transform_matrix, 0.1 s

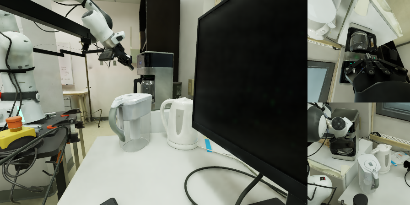R 537 51 267, 64 30 -71, -43 90 -1, 0. Camera 364 -817 221, 34 92 -19, 94 -34 0
matrix: -0.639 -0.428 0.639 0.537 -0.307 0.904 0.298 0.051 -0.705 -0.005 -0.709 0.267; gripper: 0.000

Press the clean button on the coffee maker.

matrix: -0.640 -0.428 0.638 0.530 -0.302 0.904 0.304 0.051 -0.706 0.002 -0.708 0.267; gripper: 0.040
